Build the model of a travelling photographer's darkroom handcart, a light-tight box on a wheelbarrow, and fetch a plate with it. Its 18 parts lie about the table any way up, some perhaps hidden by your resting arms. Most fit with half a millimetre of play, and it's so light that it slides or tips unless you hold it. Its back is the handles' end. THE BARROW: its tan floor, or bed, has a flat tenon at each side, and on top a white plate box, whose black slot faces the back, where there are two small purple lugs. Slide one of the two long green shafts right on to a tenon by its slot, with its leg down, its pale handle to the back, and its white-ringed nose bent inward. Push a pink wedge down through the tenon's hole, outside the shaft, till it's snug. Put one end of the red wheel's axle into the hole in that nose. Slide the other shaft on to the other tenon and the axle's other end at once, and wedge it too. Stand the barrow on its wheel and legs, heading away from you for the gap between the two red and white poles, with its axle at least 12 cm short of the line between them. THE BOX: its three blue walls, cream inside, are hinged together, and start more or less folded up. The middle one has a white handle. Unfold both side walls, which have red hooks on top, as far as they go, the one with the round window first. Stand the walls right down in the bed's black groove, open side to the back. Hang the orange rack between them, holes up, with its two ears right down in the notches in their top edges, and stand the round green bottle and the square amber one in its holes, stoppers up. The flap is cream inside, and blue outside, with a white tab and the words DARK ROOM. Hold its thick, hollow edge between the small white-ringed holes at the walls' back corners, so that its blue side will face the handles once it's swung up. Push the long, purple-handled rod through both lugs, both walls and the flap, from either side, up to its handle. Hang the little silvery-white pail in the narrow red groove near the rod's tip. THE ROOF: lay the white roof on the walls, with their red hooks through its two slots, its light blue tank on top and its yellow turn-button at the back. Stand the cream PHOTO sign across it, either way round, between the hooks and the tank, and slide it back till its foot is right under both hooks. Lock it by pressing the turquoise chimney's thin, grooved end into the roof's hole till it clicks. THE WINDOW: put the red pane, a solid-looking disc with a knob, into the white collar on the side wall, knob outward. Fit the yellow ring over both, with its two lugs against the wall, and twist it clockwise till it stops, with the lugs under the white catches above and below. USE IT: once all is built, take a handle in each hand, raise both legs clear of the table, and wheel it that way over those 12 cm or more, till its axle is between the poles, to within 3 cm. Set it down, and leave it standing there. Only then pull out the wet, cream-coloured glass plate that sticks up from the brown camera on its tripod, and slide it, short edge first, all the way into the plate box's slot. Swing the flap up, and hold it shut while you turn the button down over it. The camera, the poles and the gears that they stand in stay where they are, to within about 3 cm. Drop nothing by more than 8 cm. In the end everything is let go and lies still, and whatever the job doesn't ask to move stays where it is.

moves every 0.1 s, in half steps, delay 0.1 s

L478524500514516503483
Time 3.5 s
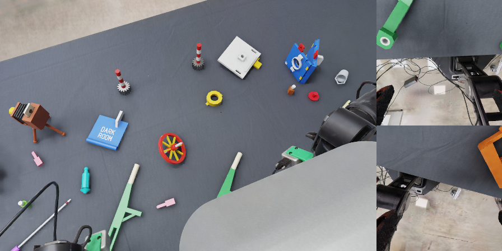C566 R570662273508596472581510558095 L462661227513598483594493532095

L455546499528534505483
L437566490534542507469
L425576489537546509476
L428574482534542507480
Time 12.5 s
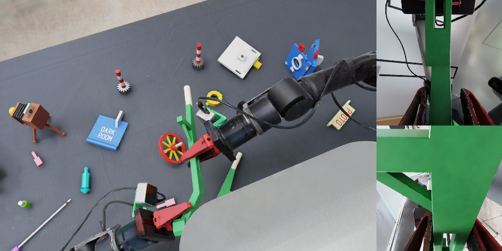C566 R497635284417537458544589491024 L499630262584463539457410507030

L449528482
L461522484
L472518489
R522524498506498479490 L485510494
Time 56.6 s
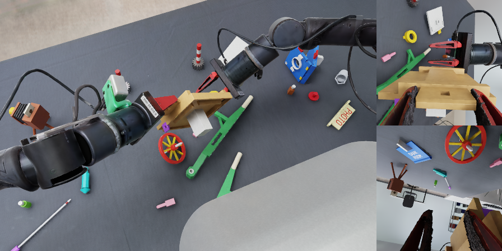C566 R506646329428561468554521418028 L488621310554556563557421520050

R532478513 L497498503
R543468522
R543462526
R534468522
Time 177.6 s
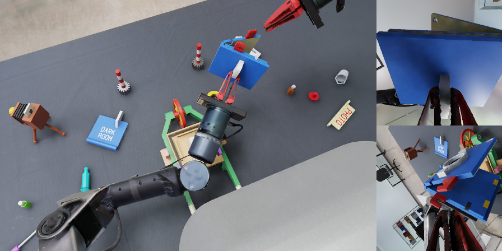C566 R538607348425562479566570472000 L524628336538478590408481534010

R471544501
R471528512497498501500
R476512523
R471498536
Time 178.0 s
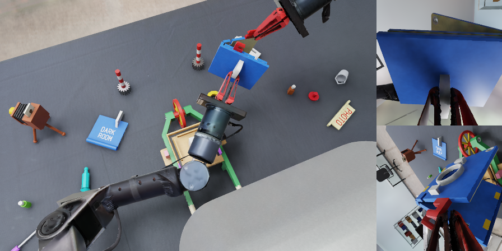C566 R534614349425562477566569471000 L523629336538478590408480534010

R464490546 L503498499
R460488540 L504498500
R458488530 L505498498
R465490518 L505500498
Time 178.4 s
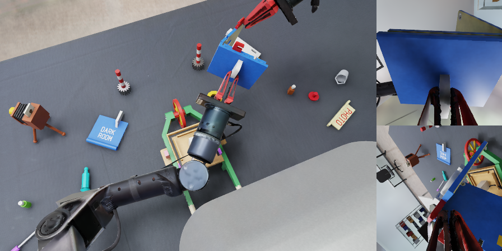C566 R529613357425562477566569470000 L523629336538478590408480534010

R470494511 L505500498
R476494506502500501500 L505500498
R481494503 L503500497
R487494501
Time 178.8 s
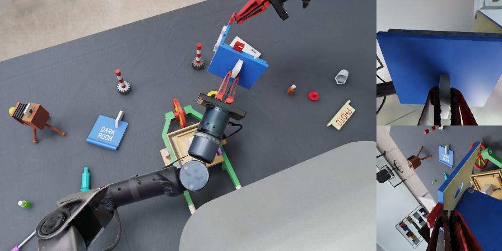C566 R525613360425562477566569470000 L523628336538478590408480534010

R489494500
R500488483503492499500
R509480467505484498500
R507472434512460492500
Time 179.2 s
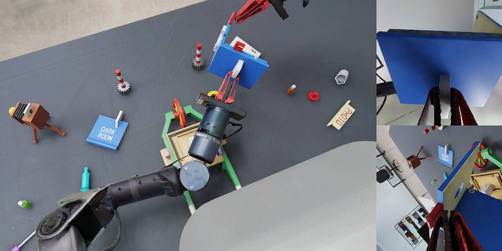C566 R526612359426563477567568472000 L524628336538478590408480534010

R502468404516440487500 L497502503
R488476400516440487500 L494502504
R479488407515446489500 L494502504
R478516437507466492500 L494502504
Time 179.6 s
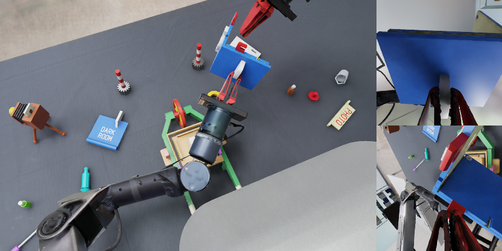C566 R526607343443571460577564504000 L524628336539478590408480535010

R474538464501486496500 L497502503
R486536492 L497502503
R497532507
R508516529
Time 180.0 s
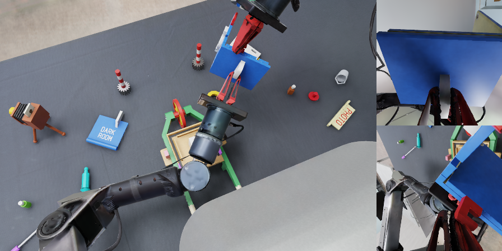C566 R523611336449574456577562514000 L524628336539478590408480535010

R516508545498502499500
R527508552 L501494498
R533510552498504499500 L501494498
R542514545498506499500 L501496498
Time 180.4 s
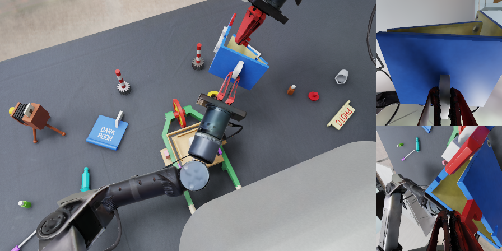C566 R526612345448573456577563514000 L524629336538479590408481535010

R550516537498506499500 L501496498
R560518527
R568520523498506499500
R562520512498506499500
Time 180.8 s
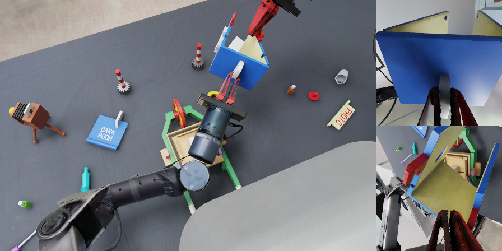C566 R534613351447573456577563511000 L524629336538479590408481535010

R556518505
R543516500
R532512496501502498500
R524512494
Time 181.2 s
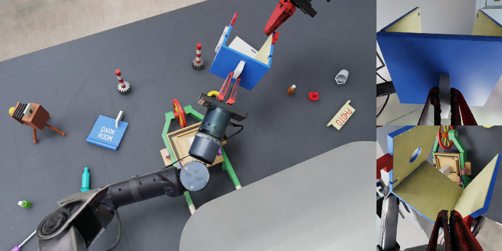C566 R542615353445572458577563508000 L524628336539478590408480535010

R519510497
R512508498
R508506497
R498496499
